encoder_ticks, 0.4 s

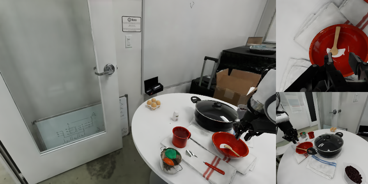R joints 28 35 -8 -145 37 183 29, 422 66 140, 8 -7 -99, 71 70 0, 30. Camera 333 715 603, 72 -52 -46, -58 -82 0
2366,2441,1958,400,2472,4126,2374,30

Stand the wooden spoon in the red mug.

2425,2571,1969,445,2522,4267,2417,21
